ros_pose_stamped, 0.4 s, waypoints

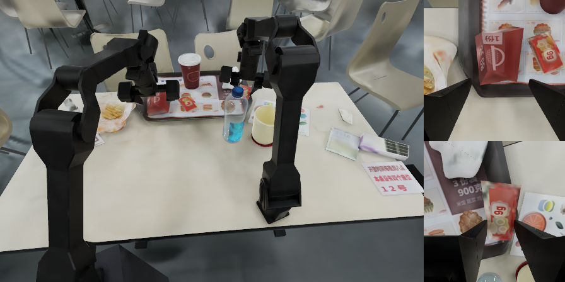R 405 -356 63, 13 -8 -99, -55 -83 -1, 36. L 461 -33 75, 34 -11 -94, -32 -95 0, 85. Camera -126 -2 547, 58 -24 -78, -38 -92 0
right_pose: {position: {x: 0.4045, y: -0.3560, z: 0.0634}, orientation: {x: 0.954, y: -0.289, z: 0.074, w: 0.017}}
right_gripper: {position: 0.0355}
left_pose: {position: {x: 0.4610, y: -0.0333, z: 0.0747}, orientation: {x: 0.970, y: -0.161, z: 0.178, w: 0.030}}
left_gripper: {position: 0.0851}

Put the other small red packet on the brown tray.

right_pose: {position: {x: 0.4094, y: -0.3249, z: 0.0654}, orientation: {x: 0.982, y: -0.165, z: 0.085, w: 0.015}}
right_gripper: {position: 0.0297}
left_pose: {position: {x: 0.4609, y: -0.0333, z: 0.0747}, orientation: {x: 0.970, y: -0.161, z: 0.177, w: 0.030}}
left_gripper: {position: 0.0854}
